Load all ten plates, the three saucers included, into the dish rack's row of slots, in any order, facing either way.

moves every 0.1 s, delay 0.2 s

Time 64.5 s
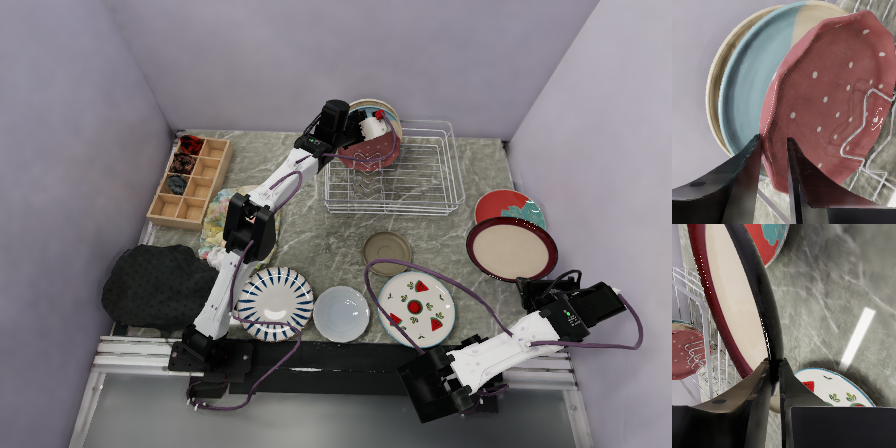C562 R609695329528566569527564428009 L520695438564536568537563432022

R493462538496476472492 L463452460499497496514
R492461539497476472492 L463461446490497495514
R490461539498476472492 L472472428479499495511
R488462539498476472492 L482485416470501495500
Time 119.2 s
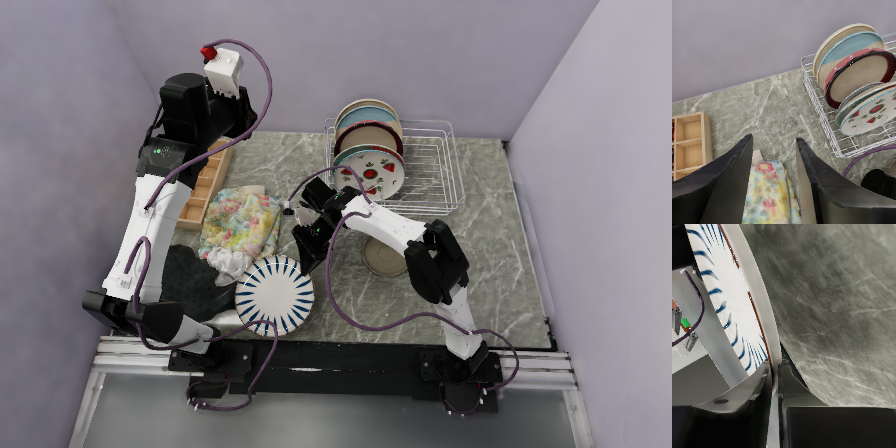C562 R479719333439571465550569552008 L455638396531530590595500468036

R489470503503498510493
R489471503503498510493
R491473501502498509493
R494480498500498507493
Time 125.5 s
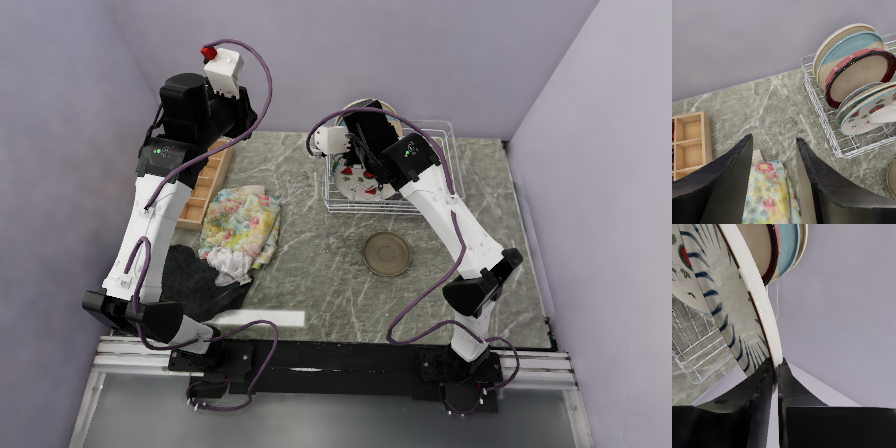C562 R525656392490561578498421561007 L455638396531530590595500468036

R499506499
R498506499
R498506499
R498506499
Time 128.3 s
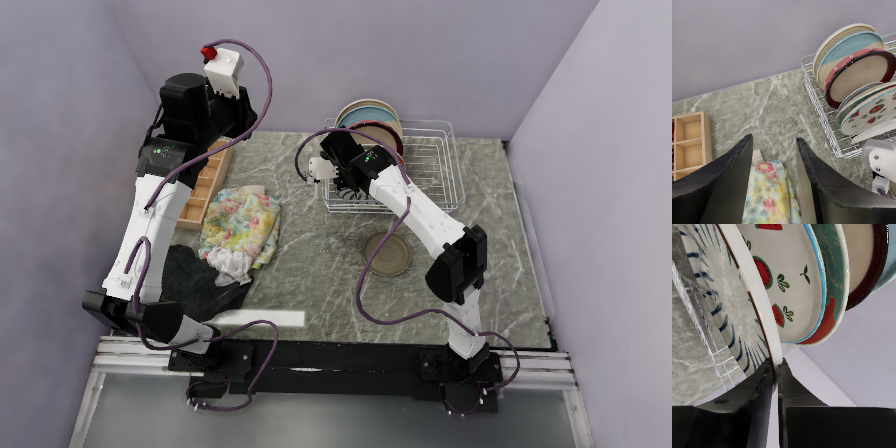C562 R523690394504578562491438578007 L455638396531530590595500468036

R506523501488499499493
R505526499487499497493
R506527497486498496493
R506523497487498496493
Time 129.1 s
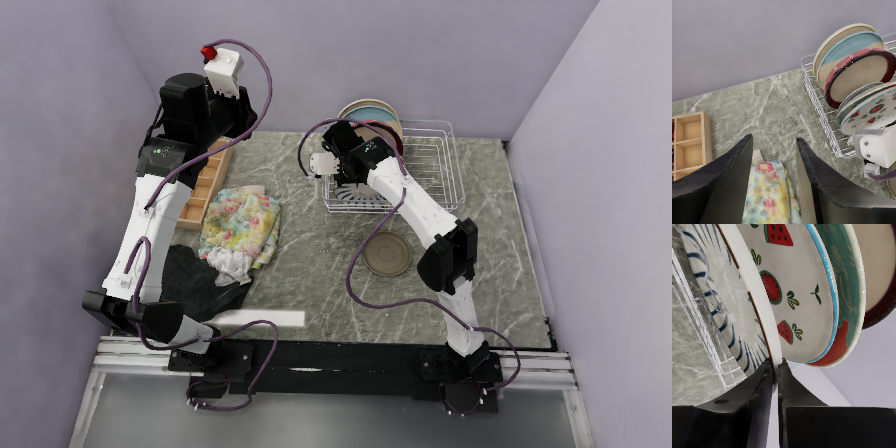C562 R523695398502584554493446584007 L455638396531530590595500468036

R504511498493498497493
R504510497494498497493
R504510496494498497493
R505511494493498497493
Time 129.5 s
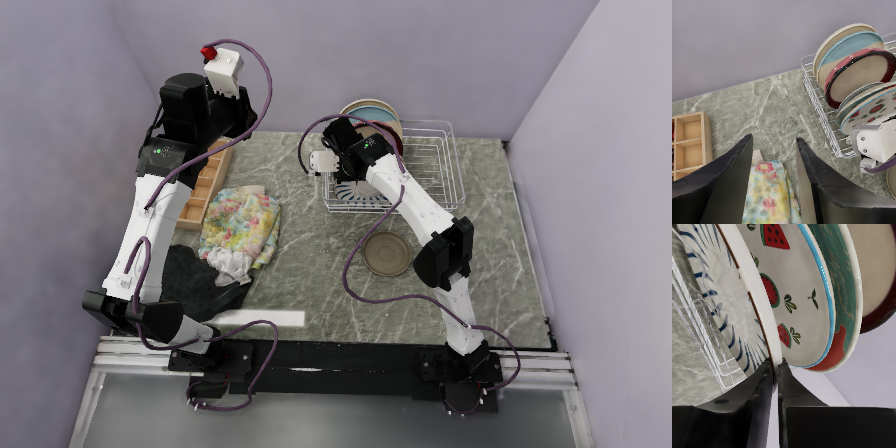C562 R523695399502584554493446584007 L455638396531530590595500468036

R505511494493498497493
R505511494494498497493
R506511494494498497493
R505511494494498497493
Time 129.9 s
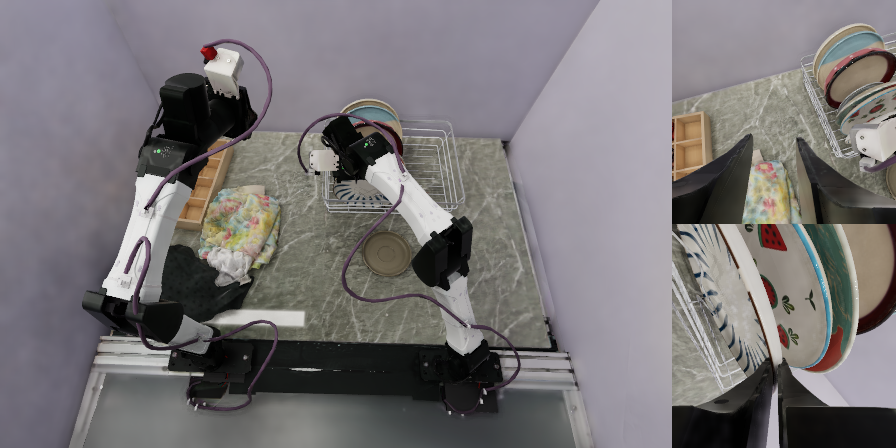C562 R523695399502584553493447584007 L455638396531530590595500468036

R505510494495499497493
R503509495496499497493
R503508496496500498493
R503508496497500498493
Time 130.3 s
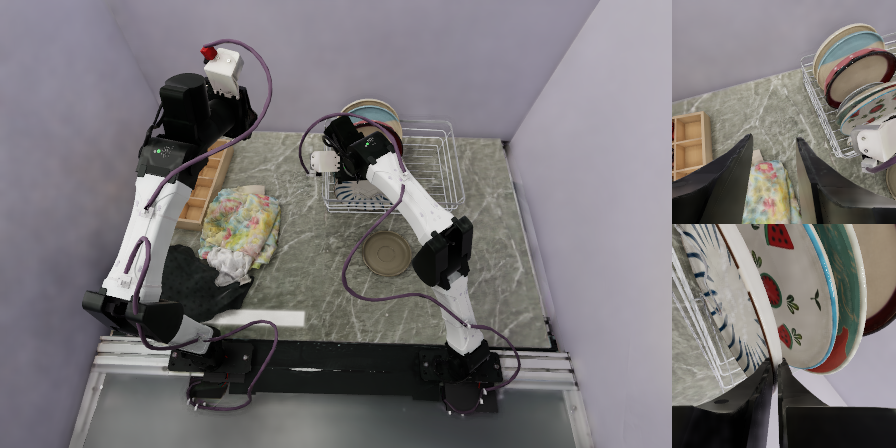C562 R523696398502586552492449585007 L455638396531530590595500468036

R503508496497500498493
R503508496497500498493
R503508496497500498493
R503508496497500498493
R503508496497500498493
R503508496497500498493
R495488503504500503515
R486469510512500509515
R487470509512500509514
R488471509511500509500
R490462500510501508500 L505509498497497497500
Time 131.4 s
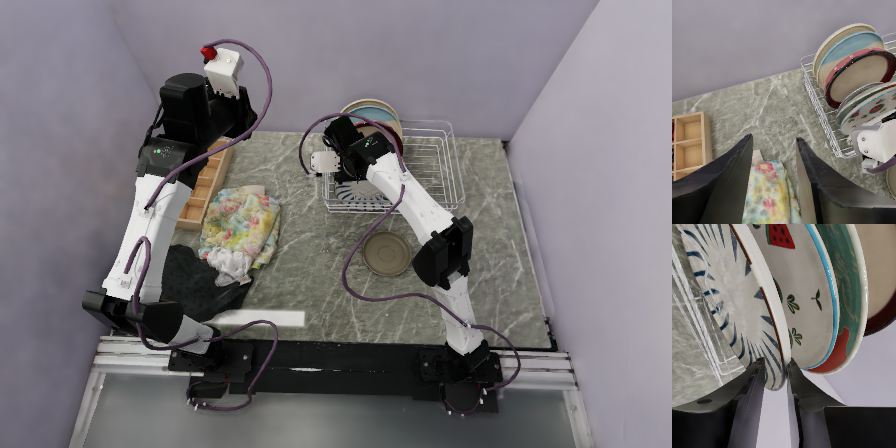C562 R523696399502585552491448585021 L455638396531530590595500468036

R492453491510502508500 L511519495493495494500
R495442482509502507500 L525539488486493489500
R499433475509503507500 L538550480481492486500
R511424476511506509514 L547557474479492484500
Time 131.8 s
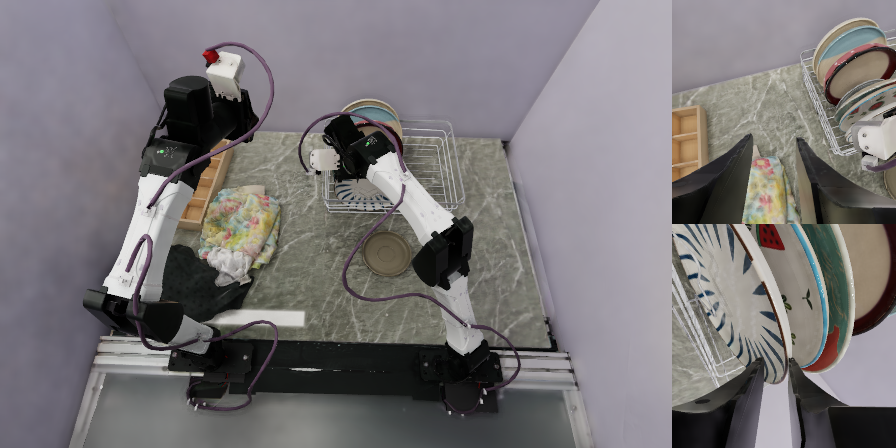C562 R523693399502584554492447584021 L457644396529536589595495470036

R524421479512509511514 L548558472478491483500
R545429487512513511511 L546559471478490483500
R559436495512516512500 L546558472478489483500
R571439503514519514500 L547557473479489483500
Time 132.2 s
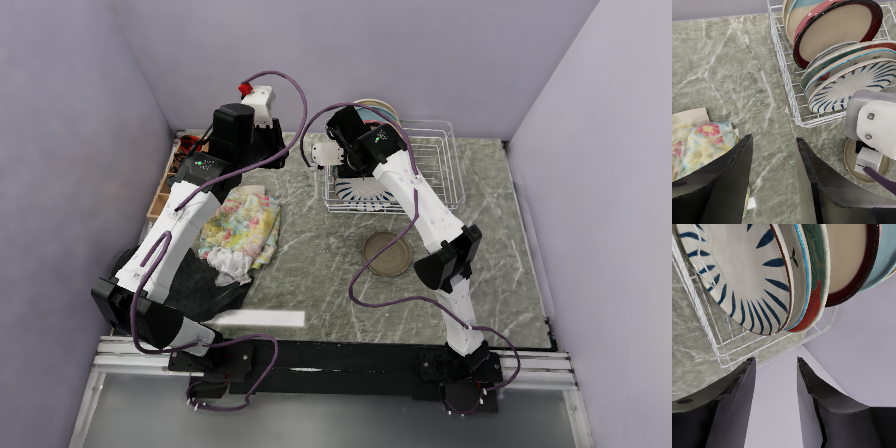C562 R526680394501583556495444583035 L471663388532551580595479475036

R572440506516519515500 L550557474479489483500
R561445504516516515500 L552559477479489483500
R550448504517512514500 L553562478478489484500
R531458504515508512500 L554563478478489484500
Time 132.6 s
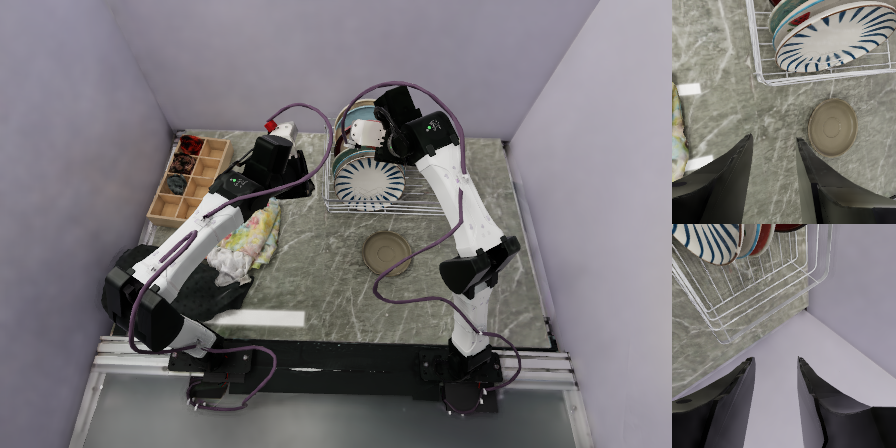C562 R552665393508578562515437576035 L487685375535567566592461490036

R518467505513506509500 L555562476478489484500
R503474506511502507500 L557560475478489484500
R494478506510500507500 L558560473478490484500
R493478506510500507500 L552556474480491486500
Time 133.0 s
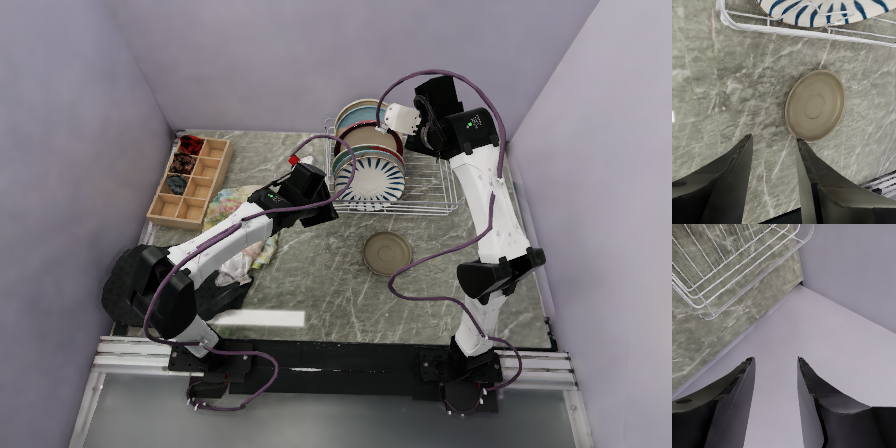C562 R563659392511575565523434572035 L502706366537577551588453508036

R493478506510500507500 L546553474481492488500
R493478506510500507500 L533539480486494492500
R493478506510500507500 L523527485491496495500
R494479505509500506500 L514514492495498497500
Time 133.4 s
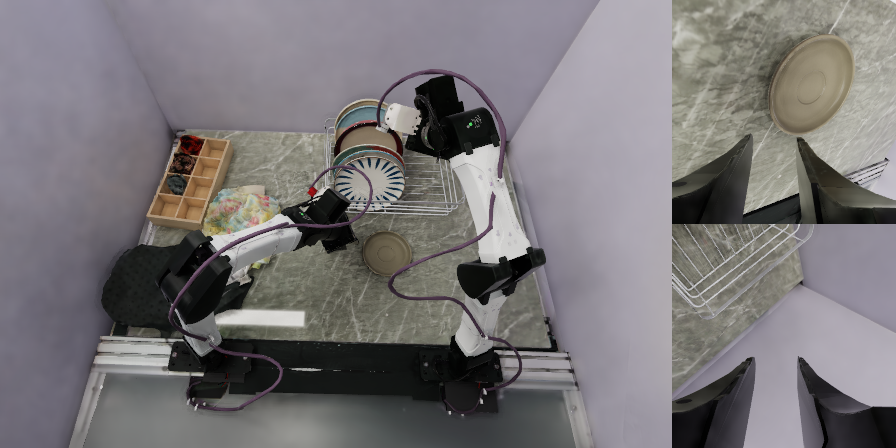C562 R563659392511575565523434572035 L513723357540583538583449522036

R495482504508500505500 L508506496498499498500
R496488502505501504500 L505504497
R497494500503501503500 L504504497
R499497498 L503505497
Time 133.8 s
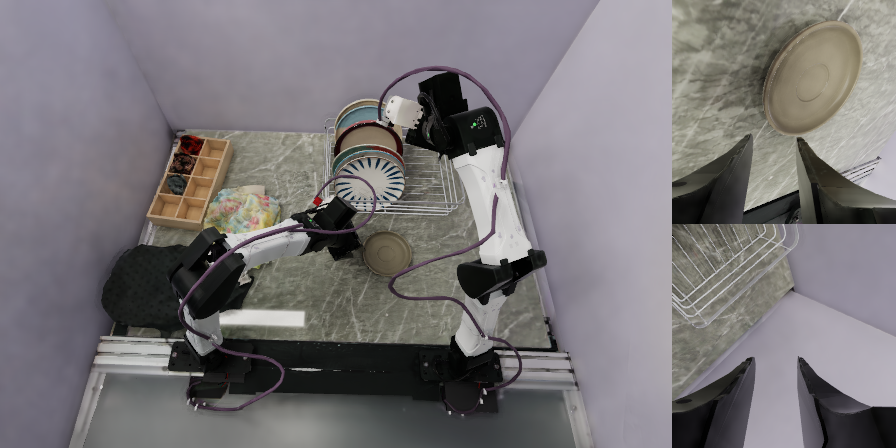C562 R561655395508570571526430567035 L517727355542584535581448527036

R499500498 L503505497
R500502498 L502505496
R500504498 L501504497
R500507500497499498500 L500502498
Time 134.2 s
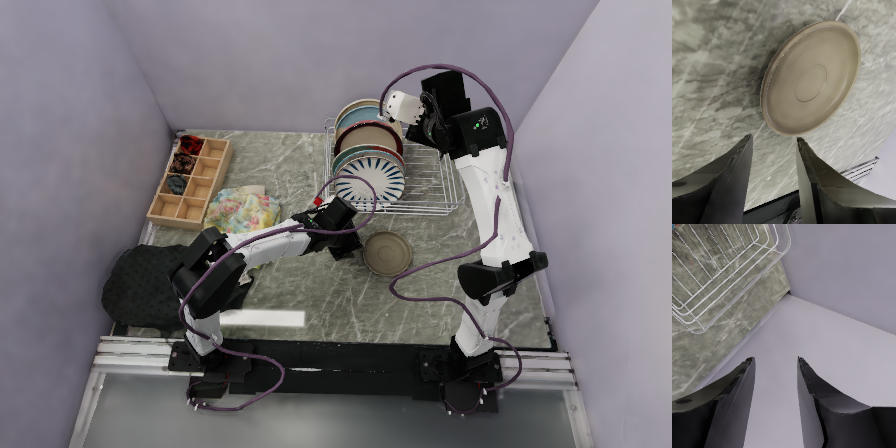C562 R561653395507568573528429564035 L517727355542584535581448527036

R500507500497499498500
R500506500
R500506500
R500505500
R500505500
R500505500
R500504501
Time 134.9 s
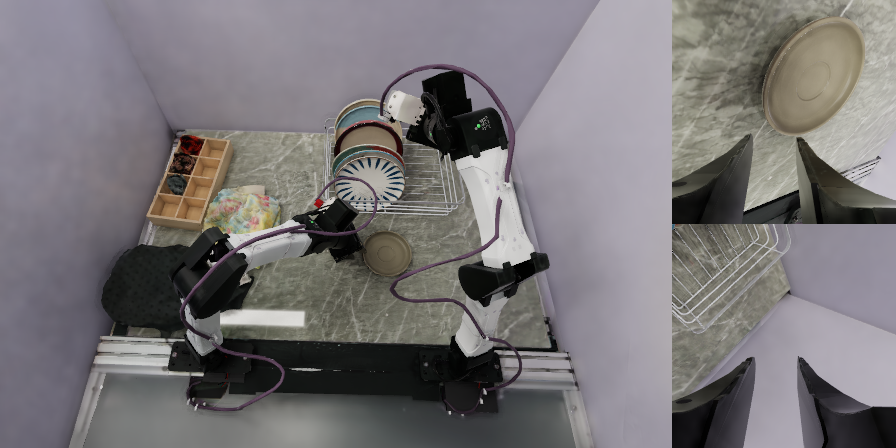C562 R561653394507568573528429565035 L518728354542584534581448527036

R499503502
R499503502
R499502502
hold
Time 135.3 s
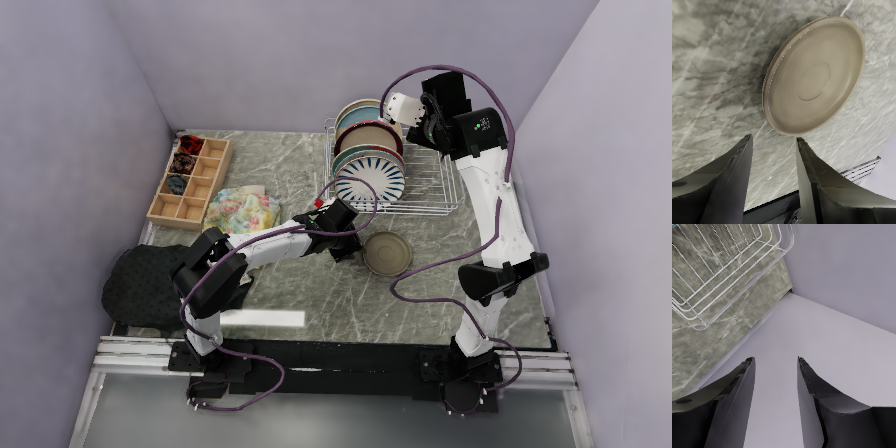C562 R561654394507570571527430566035 L518728354542584534581448527036

R500498501
R500498501
R500498501
R500498501
R499498500
R499498500
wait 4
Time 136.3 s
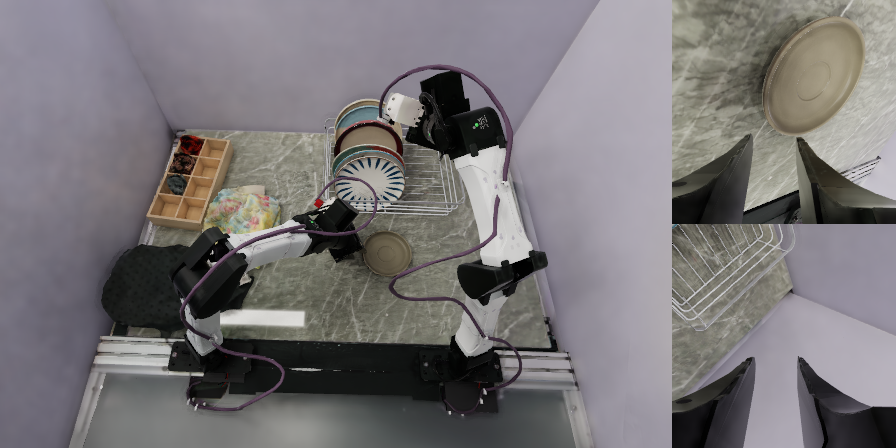C562 R561654394507570571527430566035 L518728354542584534581448527036

hold
R496505490498500508500 L504513500500500499500
R491511479495500516500 L507527499499500498500
R489520455489500527500 L509532500
R488519433487501536500 L512530501
R492516419487503540500 L515517504
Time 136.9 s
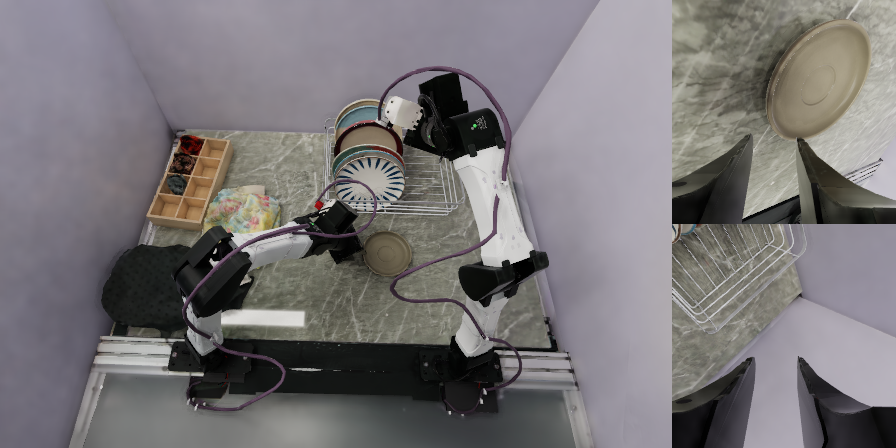C562 R559660390501575566531437572035 L517735354541585533581449528036

R494514415488504542500 L516507506502500496500
R494520427489504538500 L515503506502500496495
R494528440489504534500 L514500506502500497495
R496529462491503524500 L512502505501500498491
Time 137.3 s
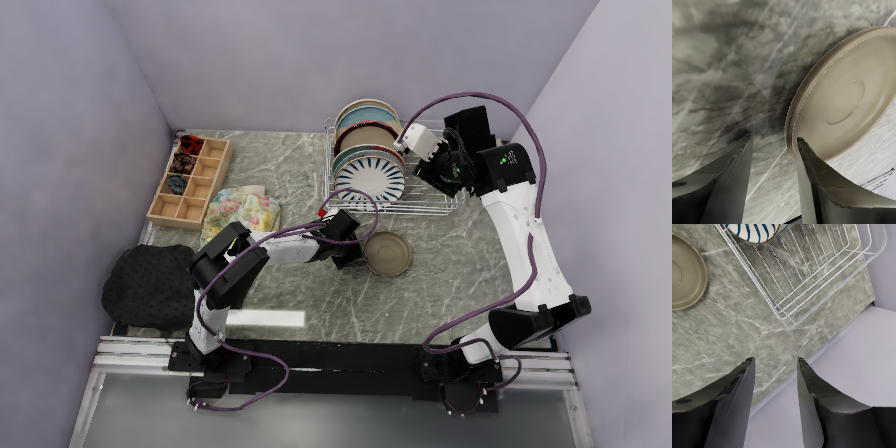C562 R558666364477579556552461576035 L520741354542585533581449528035

R498528477493503516500 L512503504501500499494
R497516491496502510500 L510504503500500500491
R496508496499501507500 L509505503500500501494
R497502499500501505500 L507507502500500501493
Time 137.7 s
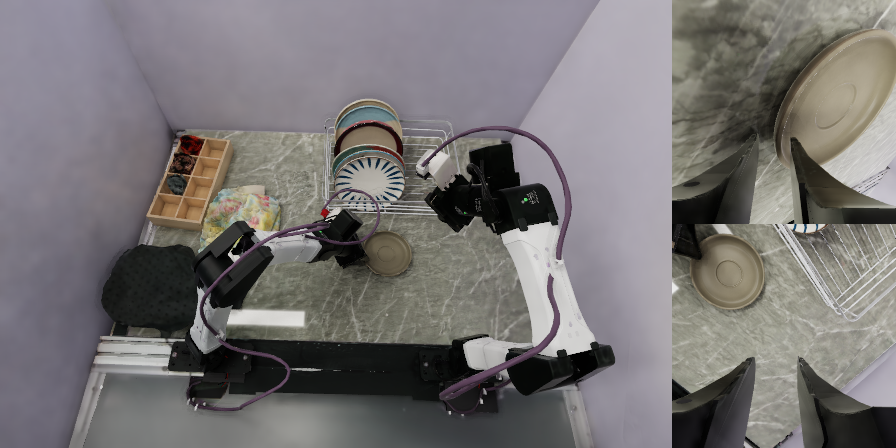C562 R558674353465579551560477576035 L522742355544584533580447528024

R498501499500501504500 L505509501
R499502497500501503500 L502510500499500503500
R499502497 L500511499499500503500
R499502497 L497515497498500505500
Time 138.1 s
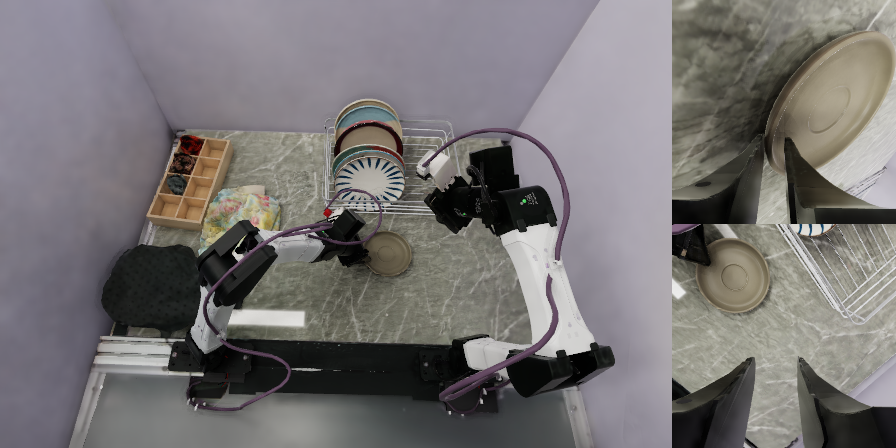C562 R557674354464578551561478576035 L524742355545583533579445528017

R500501498 L493518494497500506500
L492521493497500507500
L490524492496500508500
L488528490495500509495
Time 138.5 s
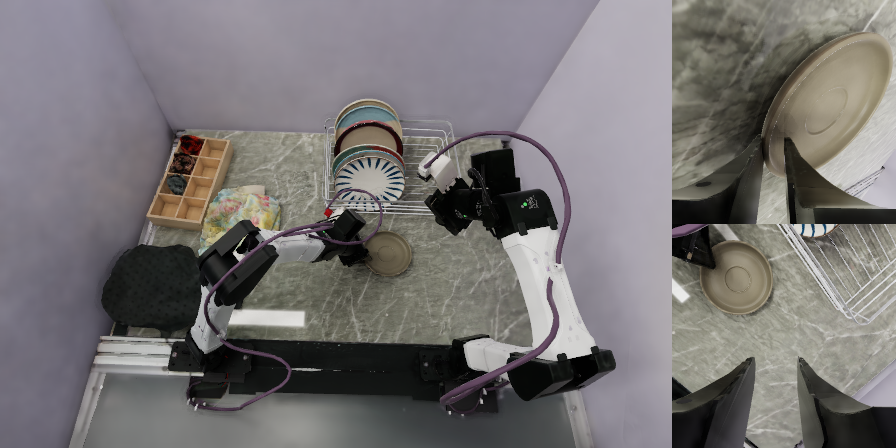C562 R557674353462577552562479576035 L525742355546583533579445528017

L486531488495500510495
L484532488495500510484
L483532487494500511487
L483531487494500511491
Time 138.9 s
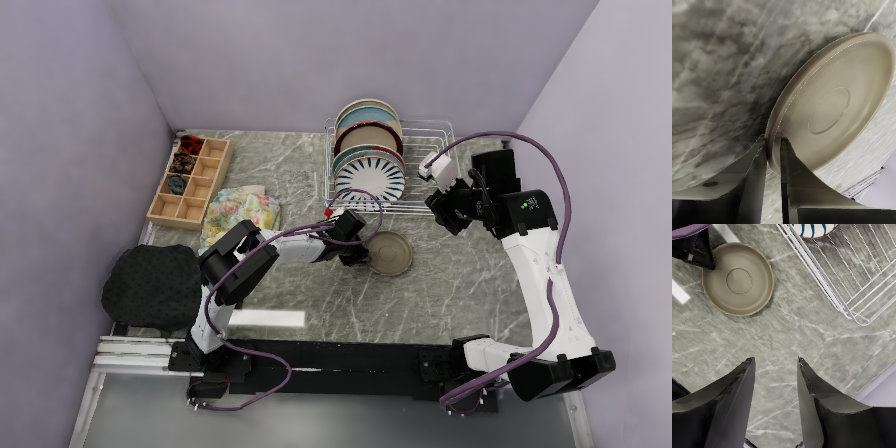C562 R557674353462577552562480576035 L525743355546582533579445528009

L482531486494500512491
L492501493497500506492
L502471501501500501492
L507444506506499498492
L511417510511498495492
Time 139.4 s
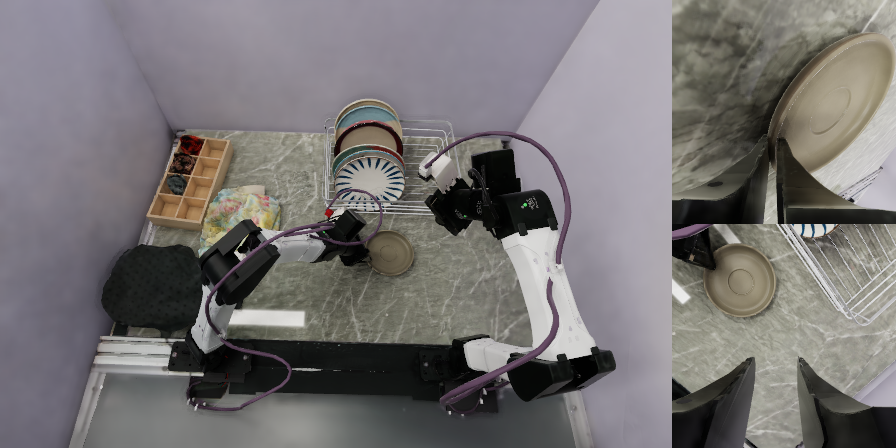C562 R557674353462577552562480576035 L525743356546582533578444528009

L516403512526497489492
L521396515540497483492
L521402512546498480492
L516413510548498480492
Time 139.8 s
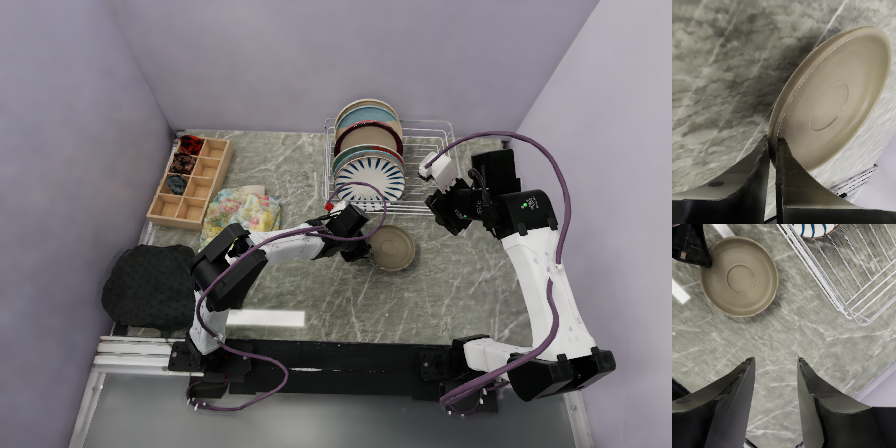C562 R557674353462577552562480576035 L527727356547577543577441522008

L512421514546497481492
L509421516547496481492
L508415515547496479492
L508409512547496477492
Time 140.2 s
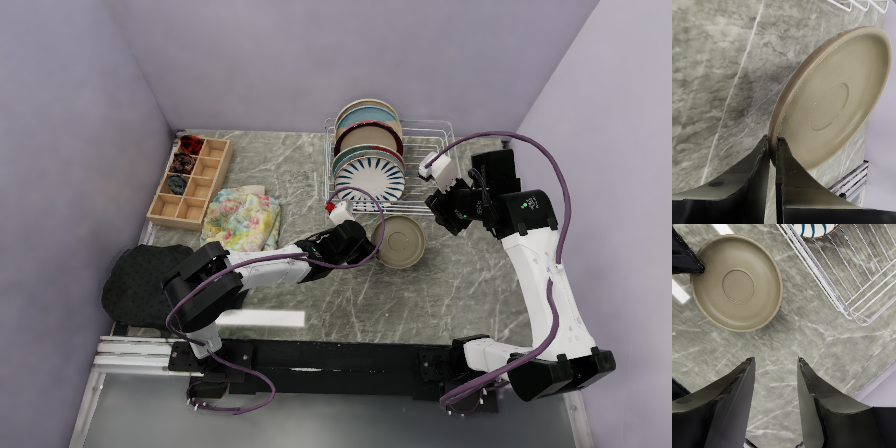C562 R557674353462577552562480576035 L528718354554555564572431497008

L508417508543496477492
L508426506539497479492
L506443506528498483492
L505461506519499488492
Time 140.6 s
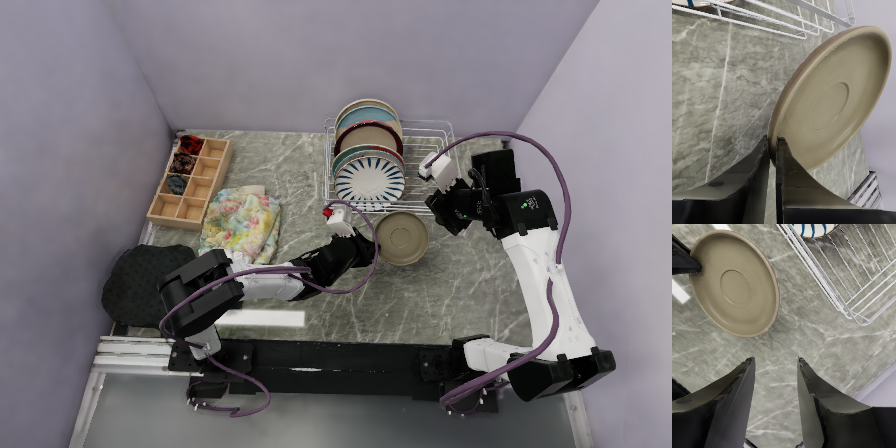C562 R557674353462577552562480576035 L529709354559527576566430473008

L504470506512499491492
L503473505509499492492
L503471505507498491492
L504468505507498490492
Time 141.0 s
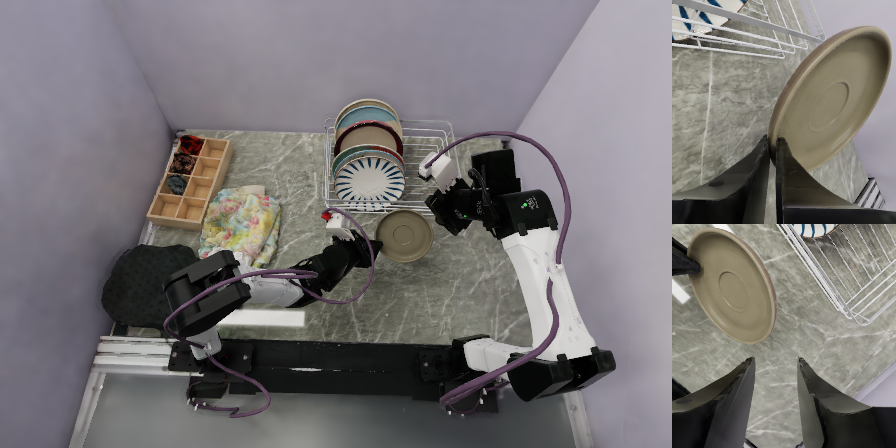C562 R557674353462577552562480576035 L530707354561518578564432465008

L504469505507498490492
L504469505507499490492
L504471504506499490492
L504475503505499491492
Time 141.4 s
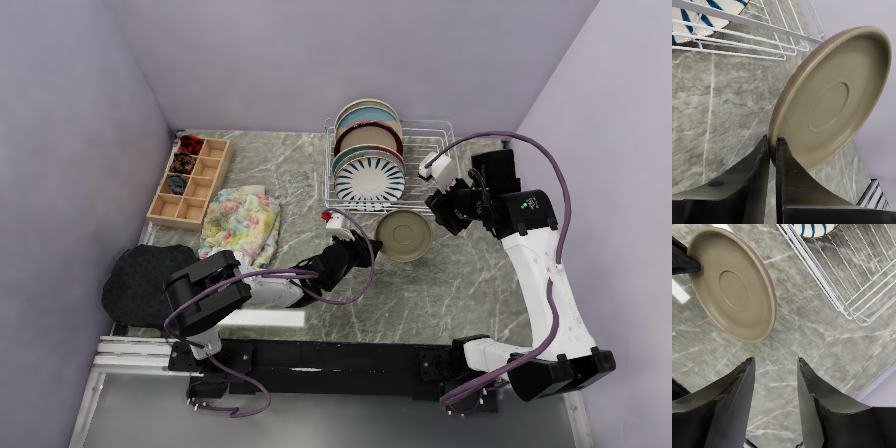C562 R557674353462577552562480576035 L529706355560516578564432465008

L503480502504499493492
L503485501502500495492
L503489500501500497492
L502493500
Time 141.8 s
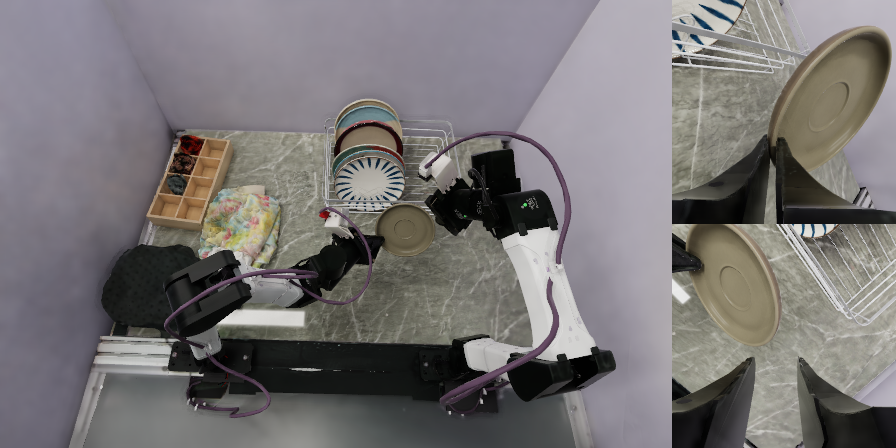C562 R557674353462577552562480576035 L530701356560509580560429463008

L502494500
L501496500
L501497500
hold
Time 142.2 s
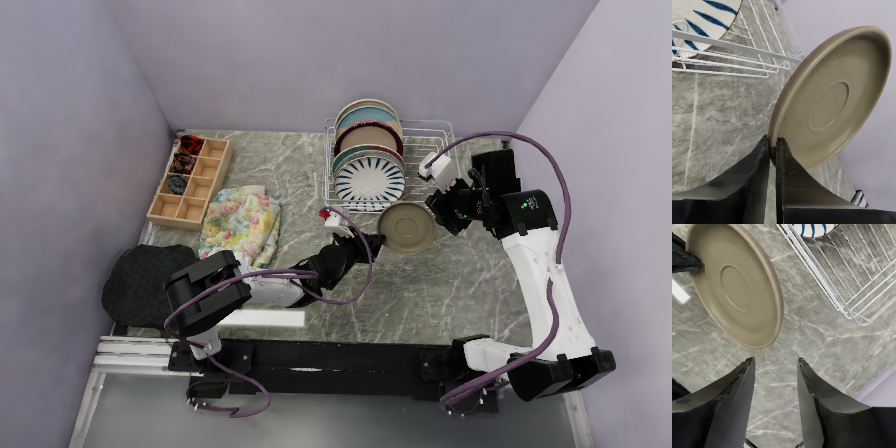C562 R557674353462577552562480576035 L531700356560507580559428462008

hold
hold
hold
L499502499
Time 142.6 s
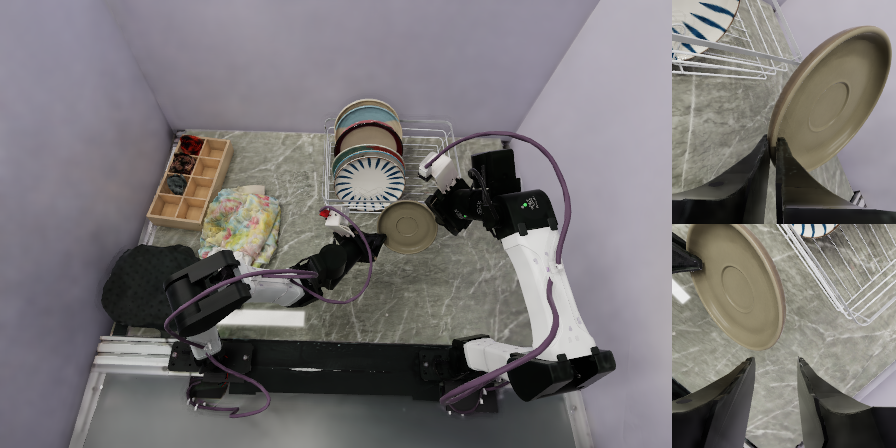C562 R557674353462577552562480576035 L531699356560507580558428462008

L500503499
L500503499
L500503499
L500502500
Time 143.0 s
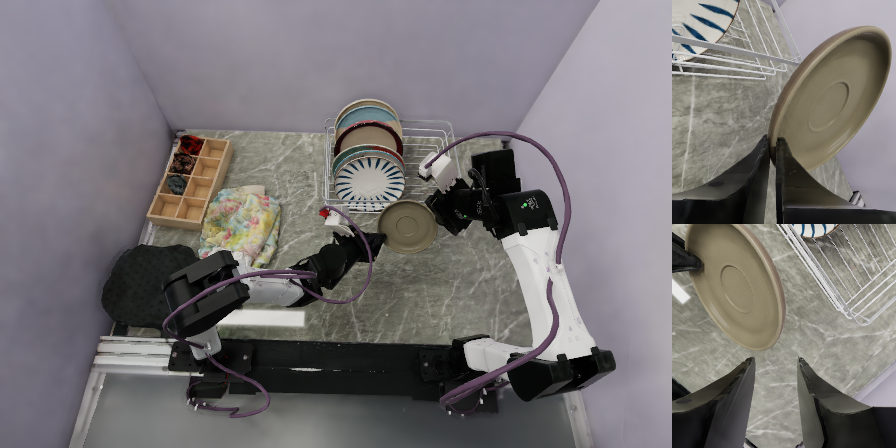C562 R557674353462577552562480576035 L531699356560507580558428462008

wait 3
R495509507498501499500
R490516513
R488521518497502499500
R488517518
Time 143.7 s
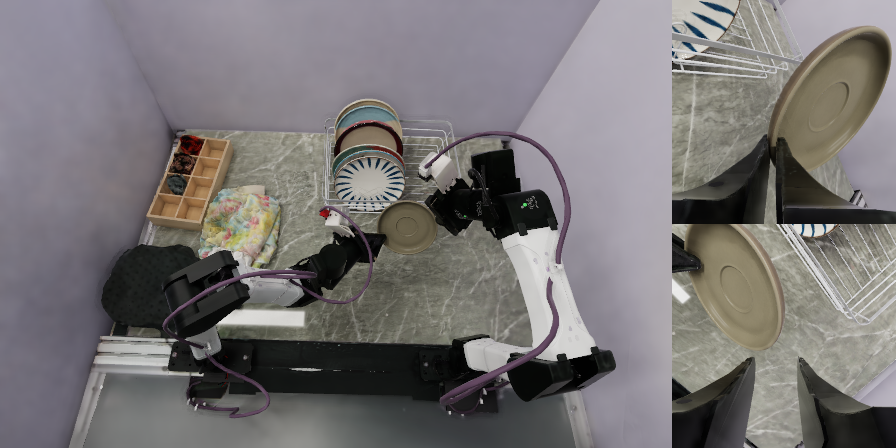C562 R557676353463578551562480576035 L531699356560508579559428462008

R489511517501502500494
R490507515502501501494
R490507514503501501495
R491508513
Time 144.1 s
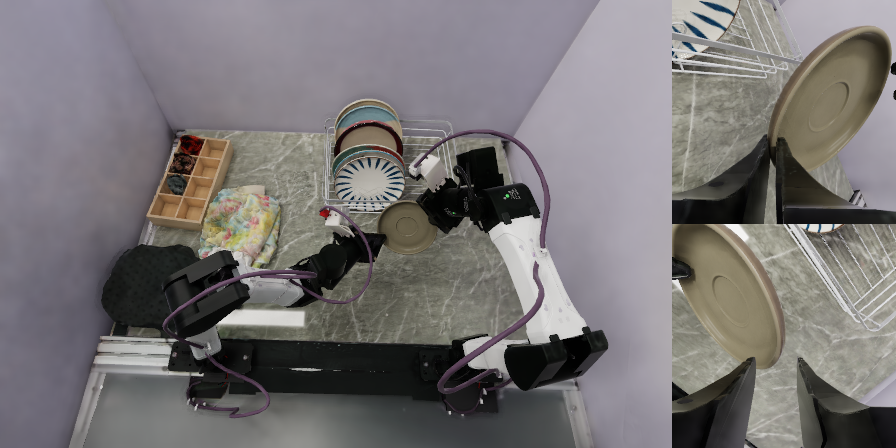C562 R555682357465580548563482576031 L531699356560508579559428462008

R492507512
R492505511502500501494
R492505511502500501494
R492506511502500501495
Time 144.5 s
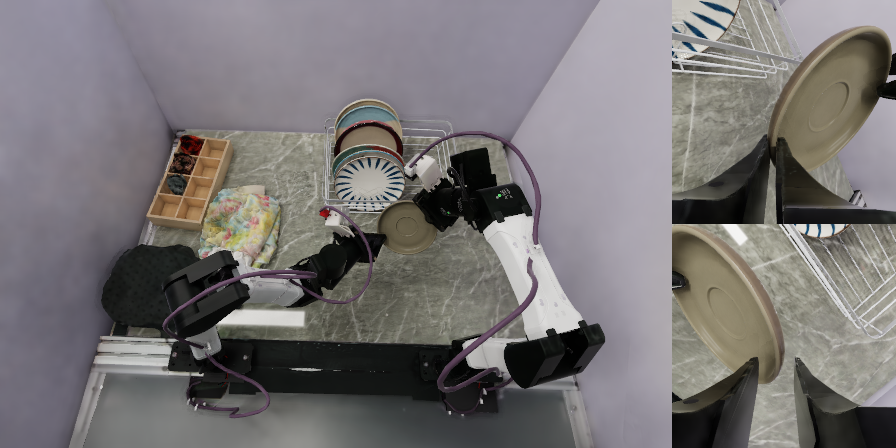C562 R554684359465580548563482576030 L531699356560508579559428462008

R492505509
R493502508502500501491
R494500506502500501492
R495500506501500501494
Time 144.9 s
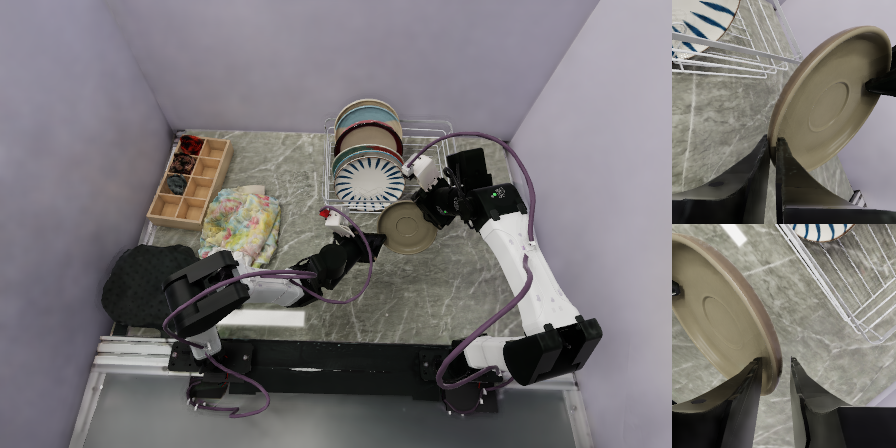C562 R553686360465580549563482576022 L531699356560508580559428462008

R496500506
R496500506
R497499506
R497498505502500501483
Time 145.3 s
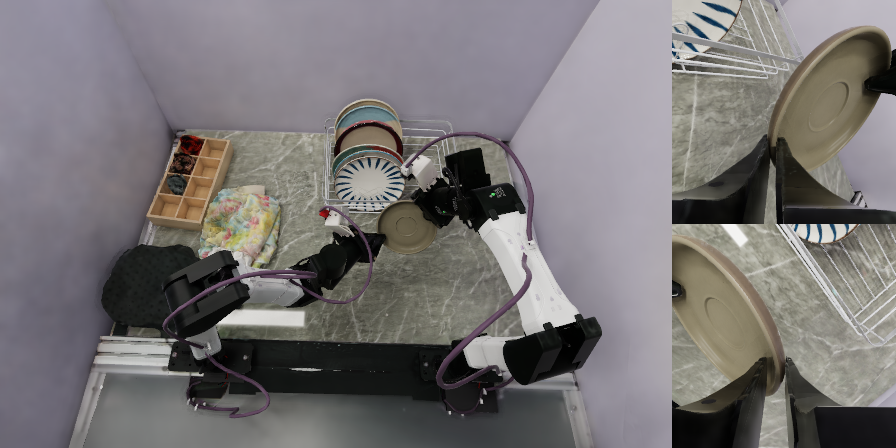C562 R553687360465580548563482576017 L530700356560508580559429463008

R497497504502500501483 L501499499
R498497504502500501486 L501499498
R498497504502500501486 L501499498
R498497504502500501486 L501499498
